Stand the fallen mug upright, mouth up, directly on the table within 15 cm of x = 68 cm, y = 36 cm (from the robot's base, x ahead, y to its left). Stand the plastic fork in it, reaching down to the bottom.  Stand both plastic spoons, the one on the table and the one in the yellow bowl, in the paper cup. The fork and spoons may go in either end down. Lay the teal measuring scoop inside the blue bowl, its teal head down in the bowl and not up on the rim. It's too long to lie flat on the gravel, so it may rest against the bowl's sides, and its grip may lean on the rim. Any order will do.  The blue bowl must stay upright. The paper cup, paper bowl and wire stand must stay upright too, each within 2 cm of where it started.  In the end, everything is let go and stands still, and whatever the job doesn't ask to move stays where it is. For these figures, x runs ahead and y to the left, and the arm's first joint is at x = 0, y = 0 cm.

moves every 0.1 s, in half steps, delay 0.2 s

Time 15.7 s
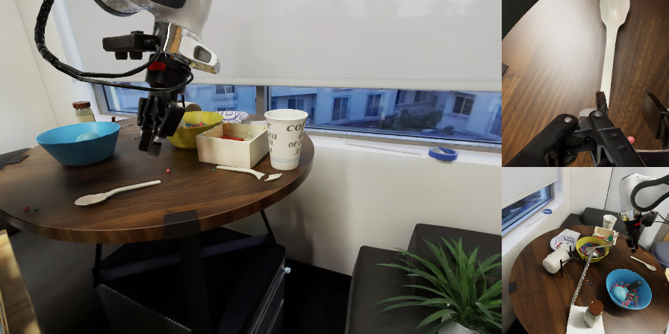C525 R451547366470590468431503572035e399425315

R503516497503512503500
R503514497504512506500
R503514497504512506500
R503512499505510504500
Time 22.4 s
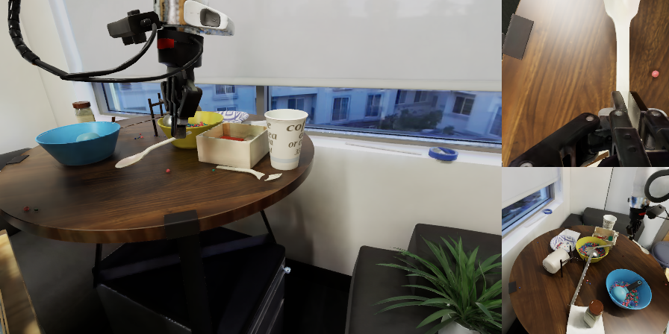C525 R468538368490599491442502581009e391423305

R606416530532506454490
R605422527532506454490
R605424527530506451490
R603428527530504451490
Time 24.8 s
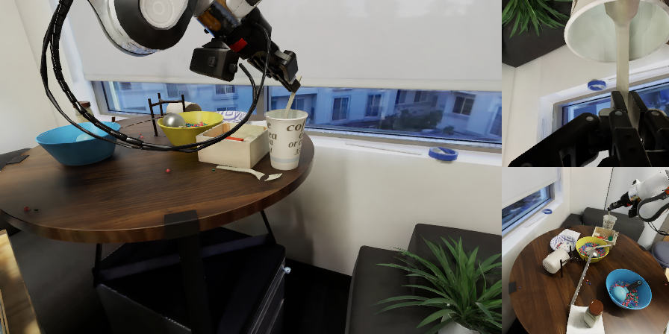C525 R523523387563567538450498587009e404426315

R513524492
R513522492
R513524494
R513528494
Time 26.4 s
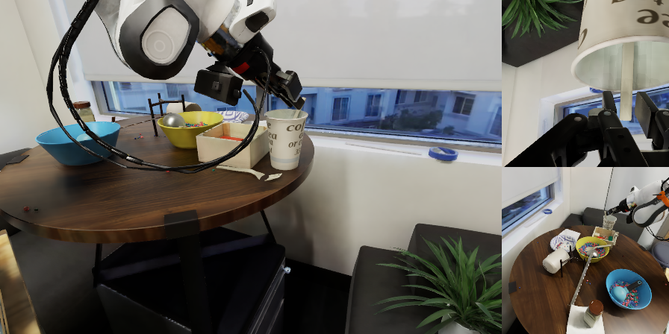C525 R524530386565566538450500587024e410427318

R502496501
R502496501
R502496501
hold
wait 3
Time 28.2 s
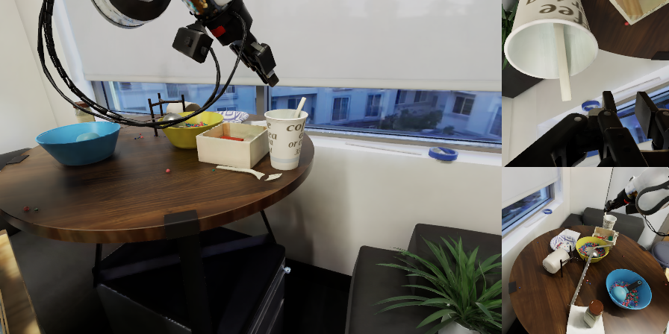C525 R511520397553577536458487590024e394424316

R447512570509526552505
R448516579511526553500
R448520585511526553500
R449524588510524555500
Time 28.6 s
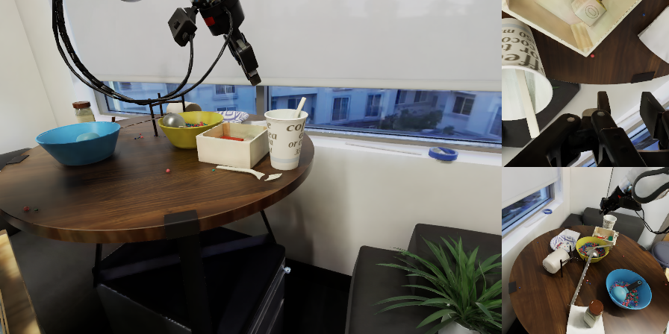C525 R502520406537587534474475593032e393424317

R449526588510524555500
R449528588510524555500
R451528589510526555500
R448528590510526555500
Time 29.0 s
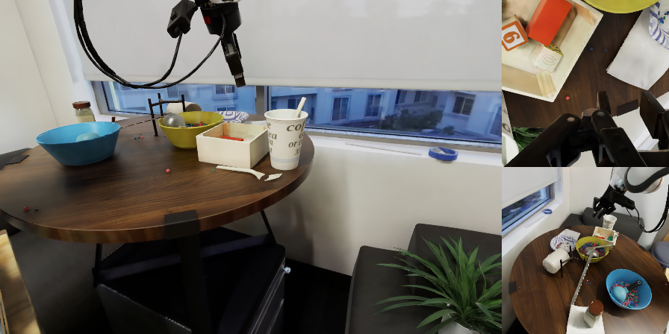C525 R493522417518592535491466594032e399425319

R448530590509526557500
R449530588509526557500
R449532588507524556500
R450532586507524556500
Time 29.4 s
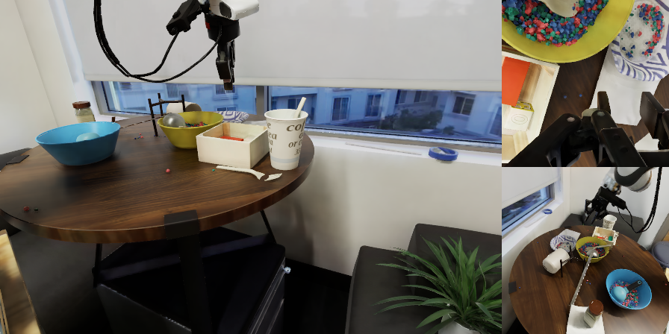C525 R486526429499592539511461592032e408428322

R449534588507524556500
R447534587507526556500
R448538585507526556500
R447538583505524557500
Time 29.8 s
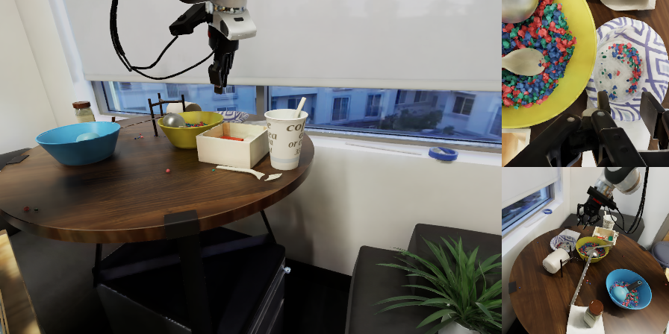C525 R478529440481587545531462587032e417432326

R447540581505524557500
R451540576504522553500
R463532561504518542500
R467530550501512532500
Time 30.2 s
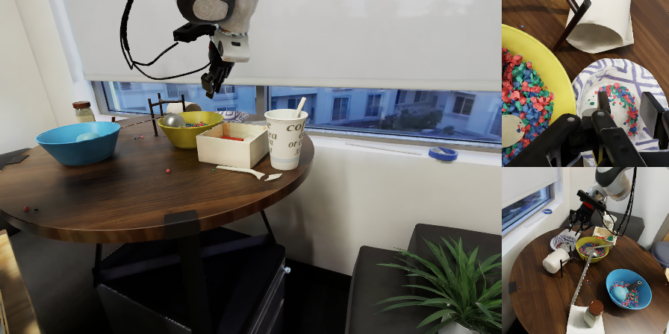C525 R471534451466578552549468581032e425437330

R472528543499510525500
R471524538498508523500
R473524535498508518500
R476522530496506516500
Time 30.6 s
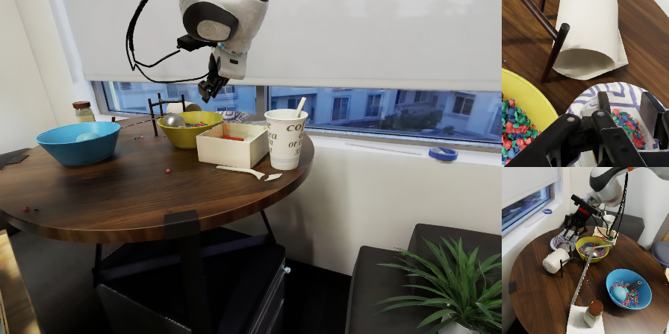C525 R467538458458571556558473577032e431442333

R482520525497506514500
R485518524496506511500
R485518522496508511500
R484520522496508511500
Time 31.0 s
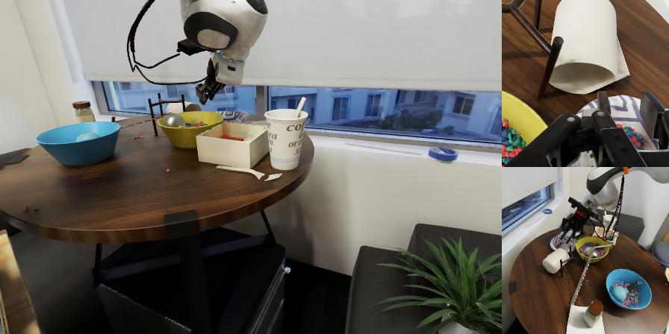C525 R464540461455568557560476576032e433444335

R486520521497508509500
R489518517497506508500
R493514514495506507500
R494512511496506505500
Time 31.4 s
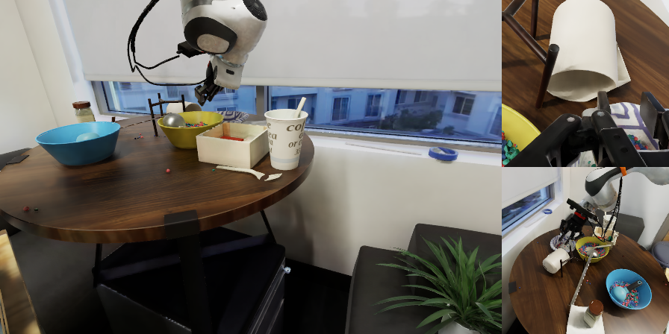C525 R463541463453567558561477576032e434446336

R494510511496506505500
R495510509496504505500
R495512509494504504500
R495510507495504502500
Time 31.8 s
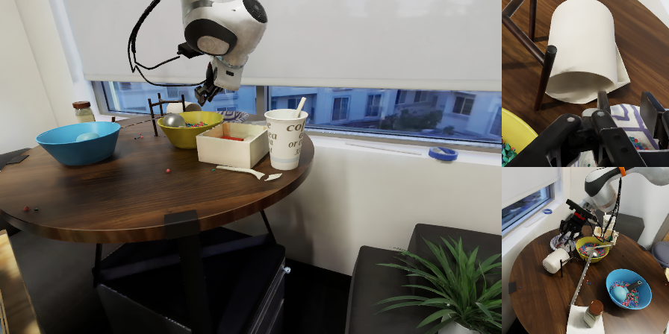C525 R463542463453566558562478575032e434446336

R498510506
R502508501
R503504497
R506502496
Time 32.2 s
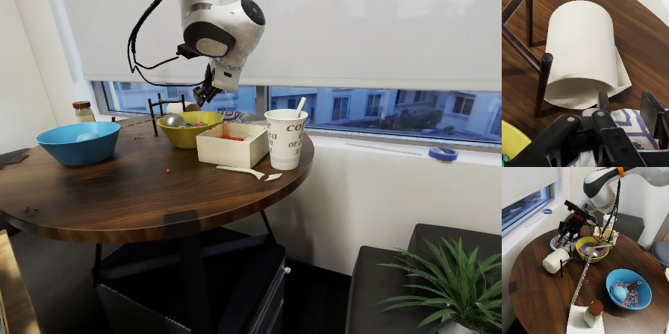C525 R461543465453566558564480574032e434447337

R504500495
hold
hold
hold
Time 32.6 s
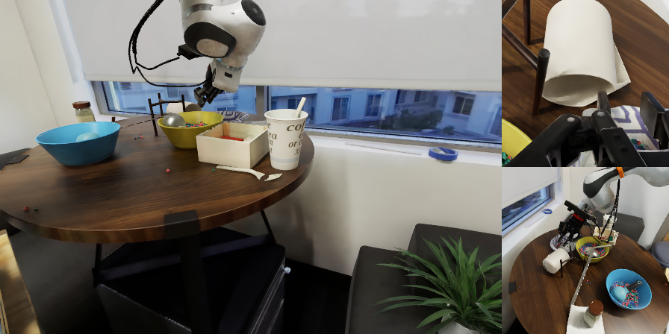C525 R462543465453567558564480574032e434447337

hold
hold
hold
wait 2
R498500506510498497513
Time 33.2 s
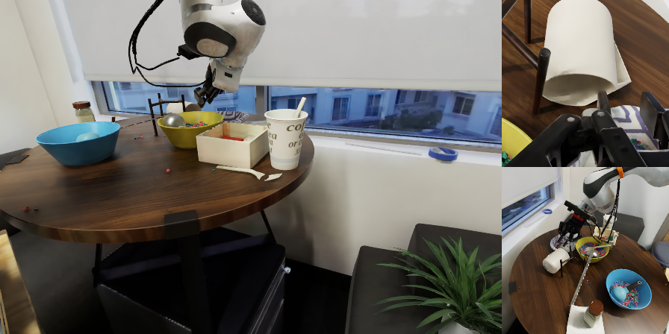C525 R462543465453567558564480574032e434447337

R498502512517498495513
R498502523527498491526
R497504533532498488517
R493510538531498492527
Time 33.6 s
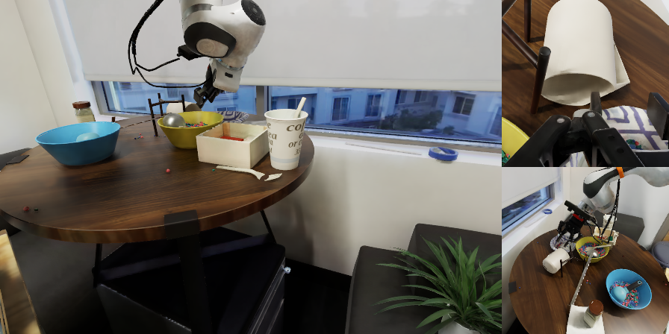C525 R462543465454566559563477575044e434447337

R489516541527498495519
R488520540520500499511
R488522540515500499500
R492518540513502500500
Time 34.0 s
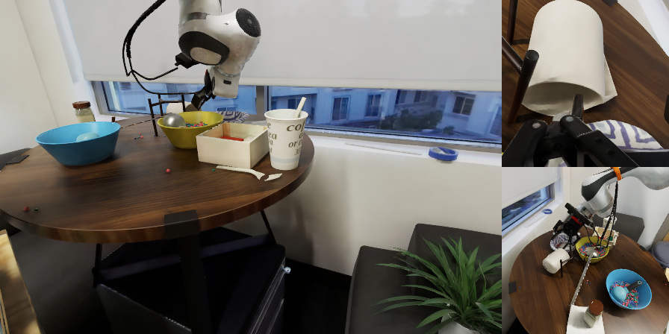C525 R461544470456561565560466573071e436449338

R496514541510502502500
R499506538511502500500
R502500535513502498500
R504496529517496495493
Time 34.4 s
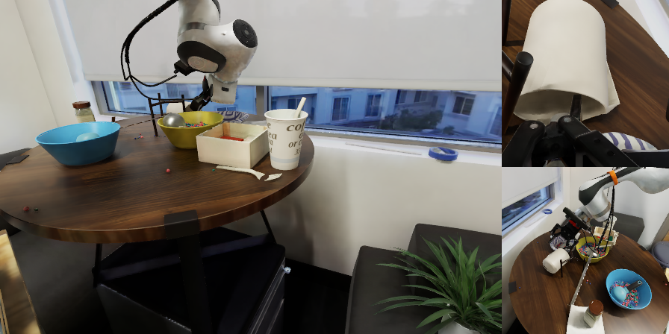C525 R459548474455560566559464572072e438452340

R501492526521490495493
R499490521524484492487
R496490518526478492492
R492488510530472494482
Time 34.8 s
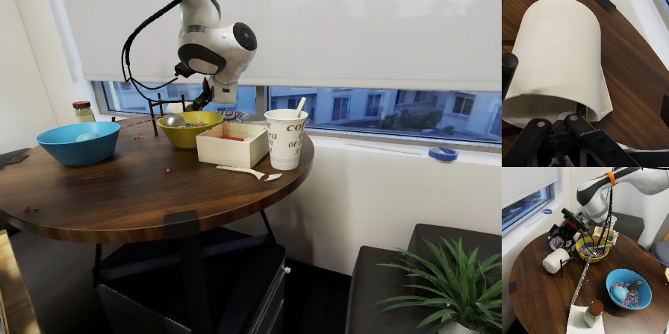C525 R458548476455558568555459572063e439454341

R492488505531470496488
R493490502531472496479
R496492501529474498488
R496494501524480498481
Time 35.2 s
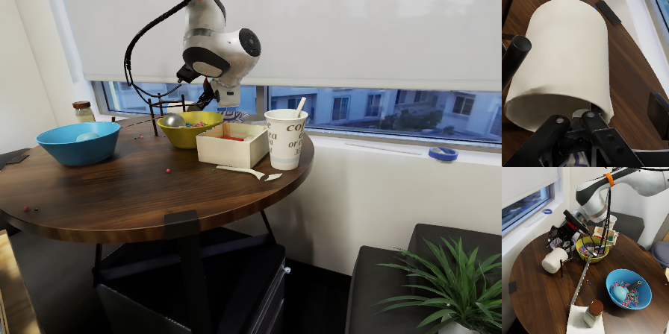C525 R456547477449553567544449574044e441456341

R497492501522486499491
R499492502516492502491
R499490502512494502500
R499488502510496502500
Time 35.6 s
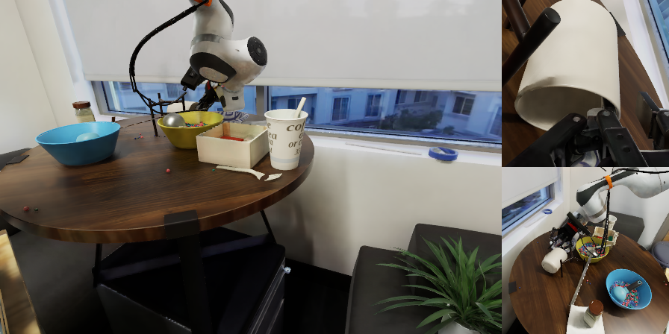C525 R456548477444549567537442573025e444459341

R501488503510496502500
R501488503508498503500
R502492501508498503500
R502496501
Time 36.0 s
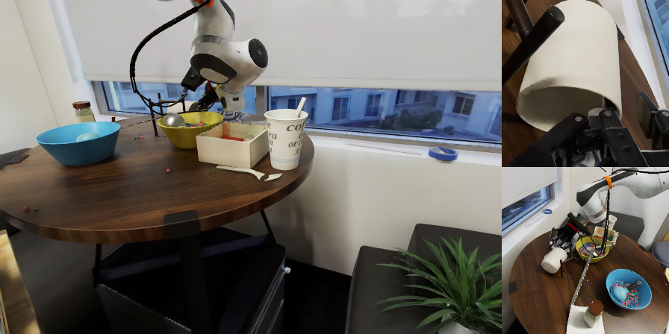C525 R455547477443548567535440572023e445460340

hold
hold
hold
hold
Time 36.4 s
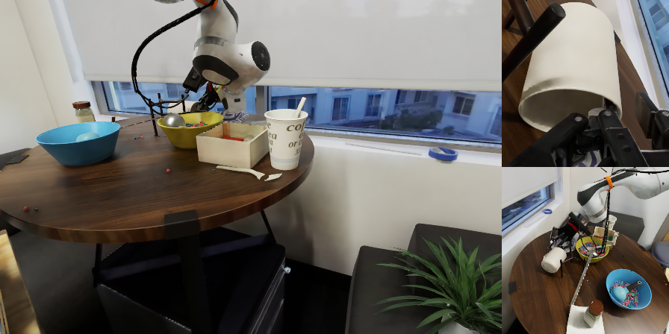C525 R456547477442545568535439571023e446461339

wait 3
R494506498
R489512496
R489512496498500499489
R489510496498500499489
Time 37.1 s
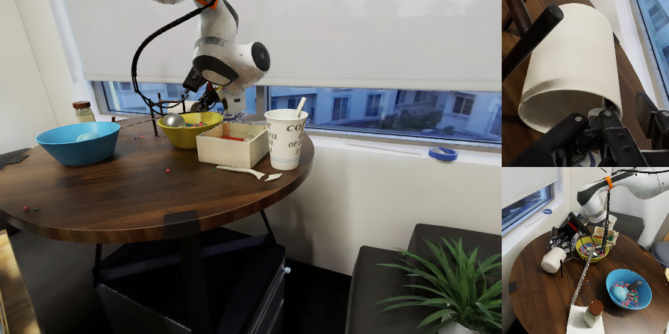C525 R456546477442545568535439570023e446461339

R491508497498500499493
R492506497
R493506495
R493506495
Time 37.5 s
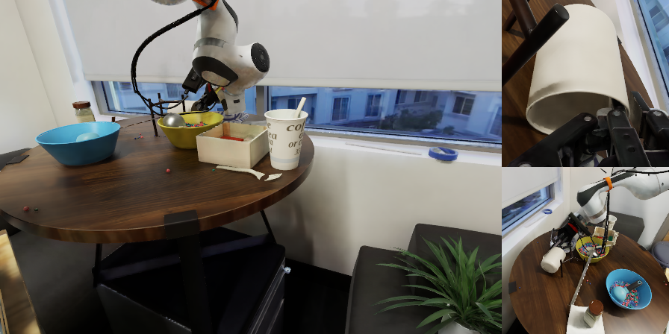C525 R455547477442545568535439571012e446461340

R495506496
R497504497
hold
hold
R502500501499502497487
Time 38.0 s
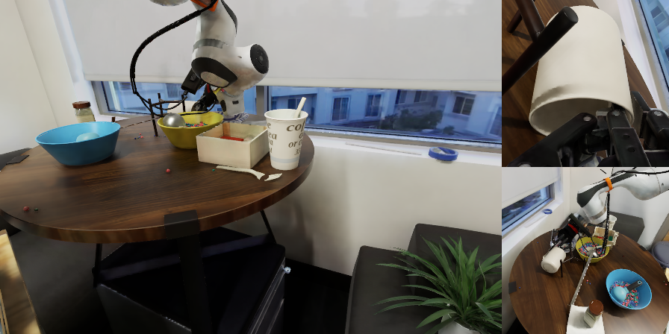C525 R454548476441545567535439571013e446461340

R503500499499502497487
R503502499499502497489
R501506496496502499493
R501506496496502499493
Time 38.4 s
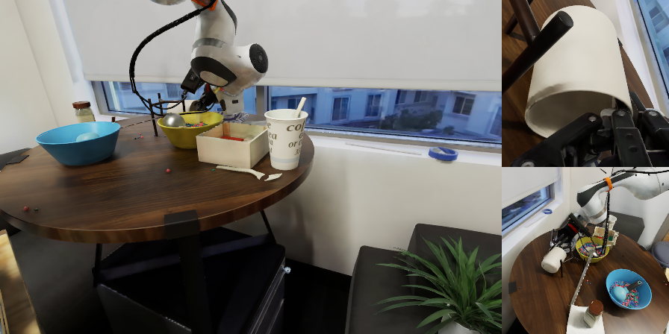C525 R454547477441544568535439571006e446461340

R501506496496502499493
R501490498
R498474499
R483440506497500497493
R468408518498498495493
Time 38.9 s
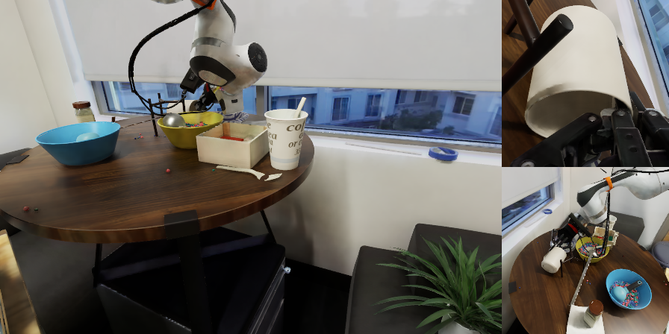C525 R454547477442545568535439571007e445460340

R468416518
R474436514
R483464505
R494484500
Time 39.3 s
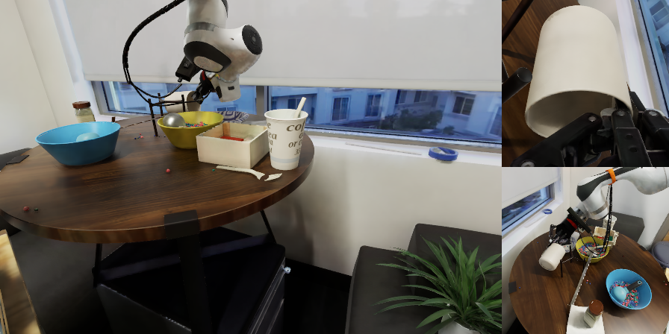C525 R452539479444548567532438571007e442455340

R497490501
R499490502500500506493
R501488503
R501488503
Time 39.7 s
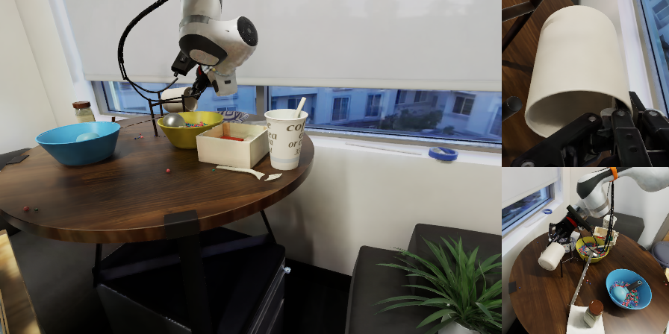C525 R450537479444549567532438572007e440453339

R499488504
R499488504
R496490505
R499492504
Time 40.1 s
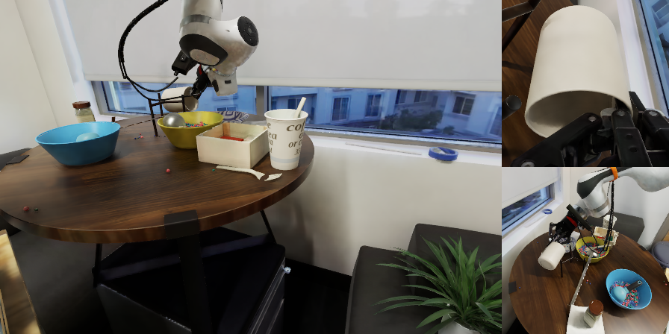C525 R450536478444549567533439572007e440453339

R499496504
hold
hold
R501504503
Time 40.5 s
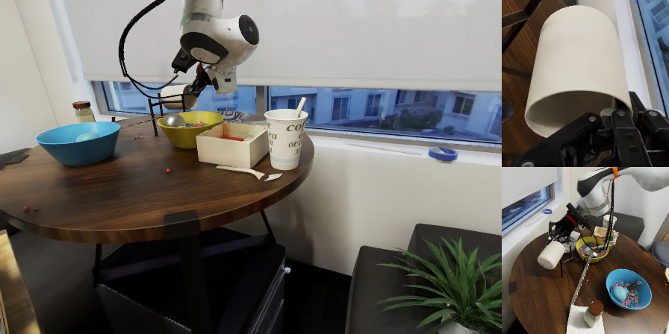C525 R450535479443548567533439572007e440453339

R501504503
R501504503
hold
hold
hold
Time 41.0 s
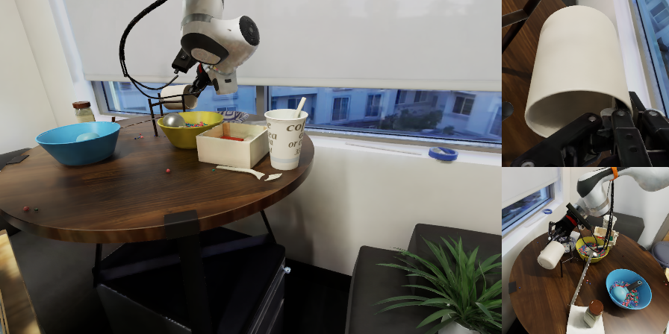C525 R450535479442547567533439572007e440453339

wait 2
R496472501
R490444505
R479430510498496487493
R469426510495494473493
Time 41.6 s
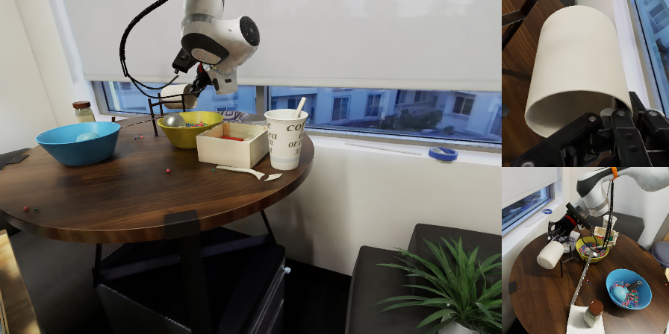C525 R450534480442547567533439572007e440453339

R468444505490490458493
R469462504487488448493
R477480504487490442493
R488490504488490440493
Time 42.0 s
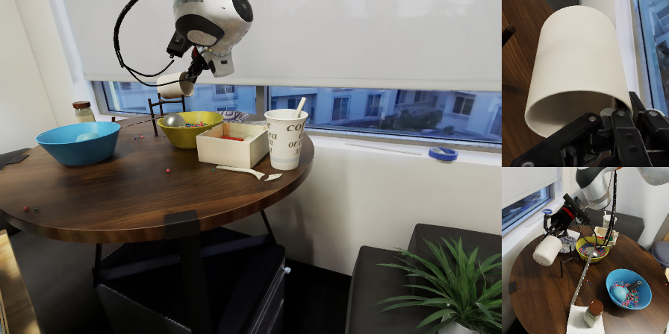C525 R446524482444552564523436573007e436449340

R492496504488492438493
R495496502490490439493
R495496502491490437493
R494494500491490437493
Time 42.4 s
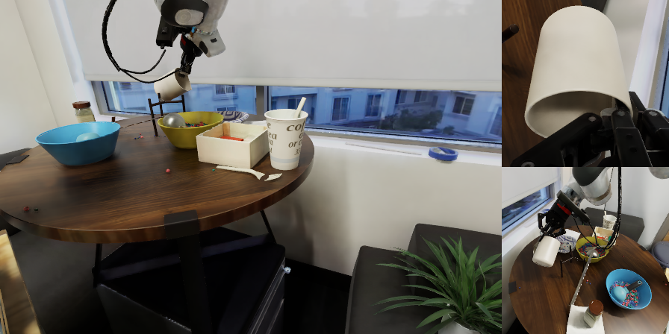C525 R442523484455569556499437577007e428445342

R494496500493490438493
R492496499492490440493
R492498497494490440493
R493498495494490440493
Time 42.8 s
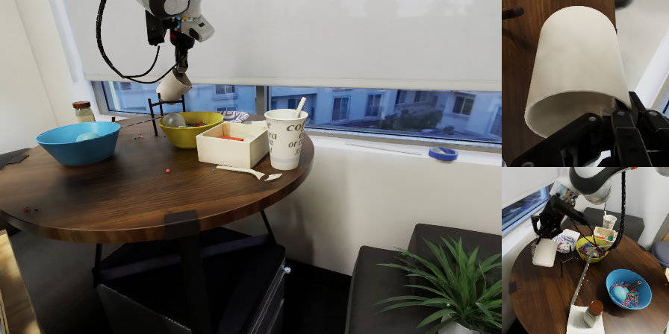C525 R439524487473582550475444579007e420442345

R493500495495488438493
R493500495495488438493
R493500495496486441493
R491500495496486441493
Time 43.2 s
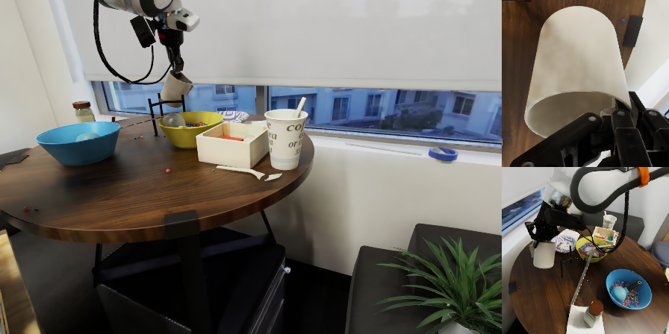C525 R438526488494590544455458579007e414441348

R494500494498484442493
R494500494497484444493
R494502494497484444493
R494504494496484445493
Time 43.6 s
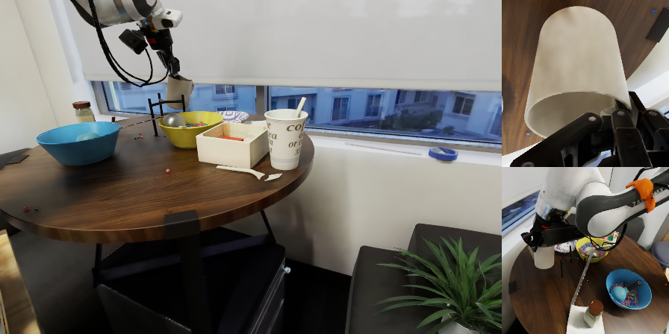C525 R436529489517590540440477577007e408441350

R495516492499486457493
R495526492500488470493
R496526492502492482493
R497528497503492491493
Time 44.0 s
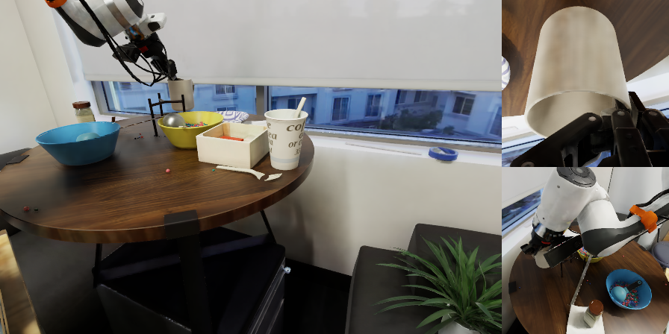C525 R436532489537585538432497573007e403441353

R496524499504494495493
R494522500503494497493
R493518502504494499493
R490510503504494499493
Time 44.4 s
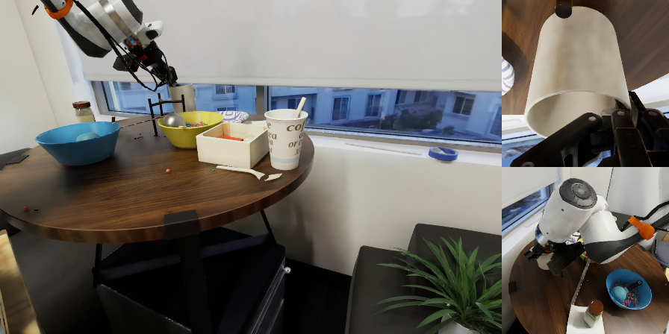C525 R437537488541583538431501572007e402442354

R490508503504494499493
R490508503504494499493
R489510502504494499493
R489510502504494499493
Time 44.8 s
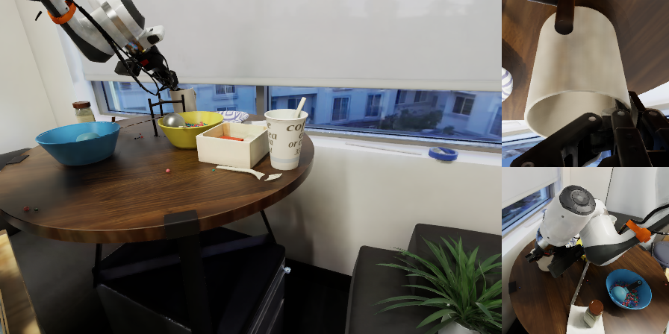C525 R437540488541583538431501572007e403443355

R489506500504494499493
R489500500504496499493
R489496500505496498533
R489494500505494498533
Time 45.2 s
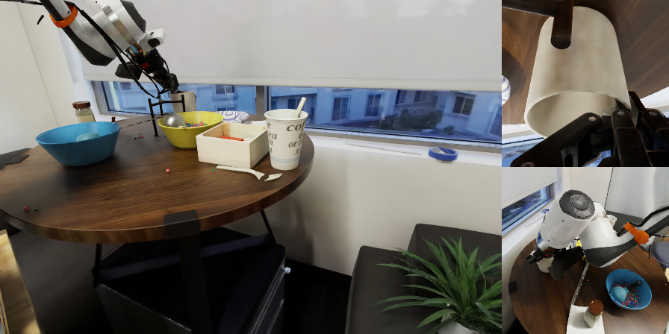C525 R437542488541583538431501572007e403444356

R489496500504494499531
R491496497502496501522
R494496494500498500514
R496496492500498500505
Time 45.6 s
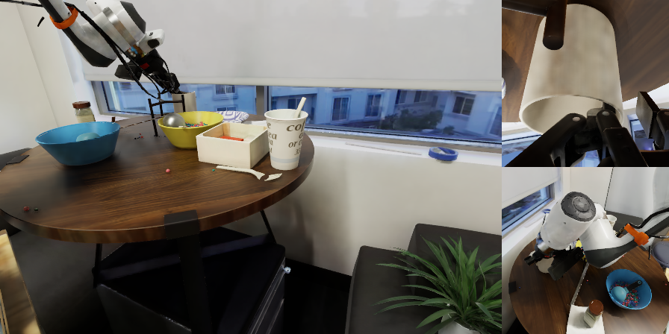C525 R436542489541582540430500571030e402444356

R498494493
R500494494
R501496496
hold
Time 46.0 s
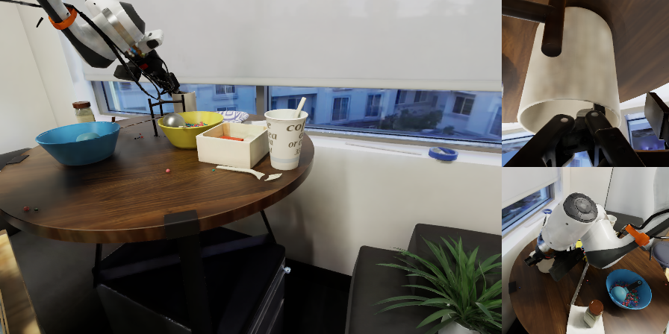C525 R435542489540582541429500570039e402443356

hold
hold
hold
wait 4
R493490495
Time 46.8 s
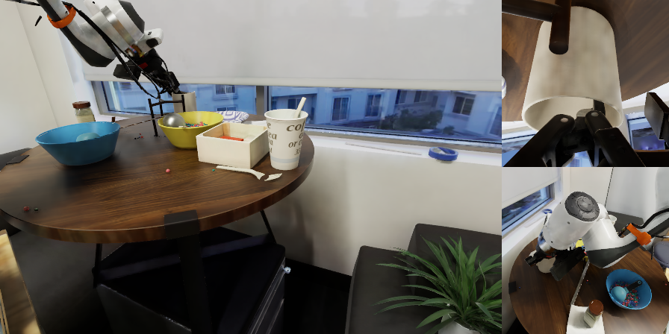C525 R436541488540582541429500570039e402443355

R489478490
R480458478
R474440467
R483438441493496502500
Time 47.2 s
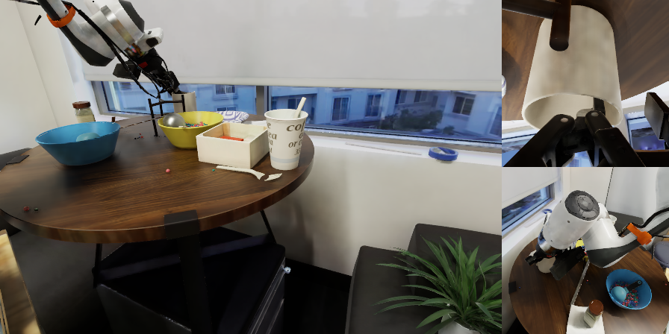C525 R435540488540582541429500570039e402442354

R498444416486492503500
R510452402483490506500
R524466392480486508488
R530476388478484509488
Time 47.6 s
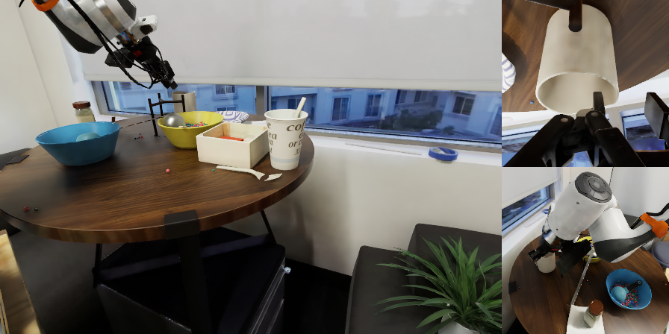C525 R433532483537583541426500568039e400437348

R531484386477482511492
R519490411482486508500
R519494413483486506500
R519496411480484508500
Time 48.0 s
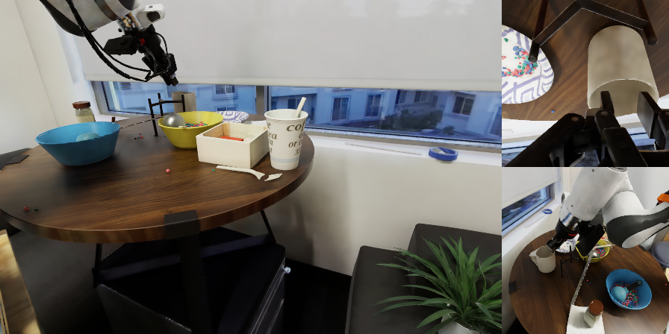C525 R439528469530589536421502562027e400431338

R524498404478482509500
R520496422483486506500
R522496421483486506500
R522500416480484508500
